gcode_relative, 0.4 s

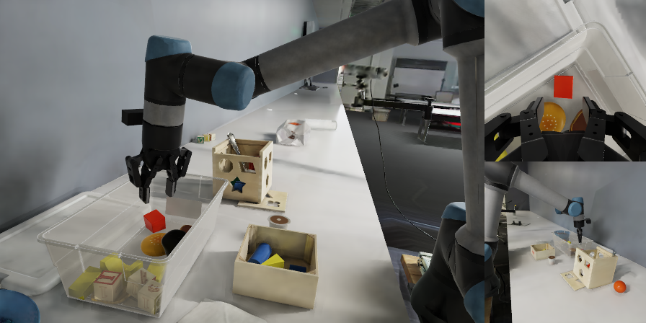R 612 66 97, 12 -7 -99, -50 -87 0, 49. Camera 302 620 361, 23 -93 -29, -96 -26 7

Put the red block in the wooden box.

G91 G1 X4.4 Y-2.2 Z-21.7 A0.0 B0.0 C0.0 S48.7
